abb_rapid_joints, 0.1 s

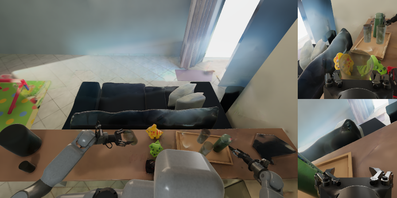R joints 70 -35 -98 91 75 -38 -28, 438 -587 56, 82 21 -52, -2 -91 -41, 89. L joints 145 -9 -115 -123 -64 18 46, 373 185 221, 37 -81 -46, -92 -39 -6, 69. Camera -48 57 1104, 66 3 -75, 8 -100 3
T_ROB_R: MoveAbsJ [69.7,-34.7,-98.3,91.0,75.0,-38.4,-27.6], vmax, fine, tool0;
T_ROB_R: g_MoveTo 89.1;
T_ROB_L: MoveAbsJ [145.1,-9.1,-114.8,-123.3,-63.9,18.2,45.6], vmax, fine, tool0;
T_ROB_L: g_MoveTo 69.0;

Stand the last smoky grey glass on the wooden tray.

T_ROB_R: g_MoveTo 89.0;
T_ROB_L: MoveAbsJ [146.1,2.7,-115.9,-120.4,-71.2,18.9,35.2], vmax, fine, tool0;
T_ROB_L: g_MoveTo 28.1;
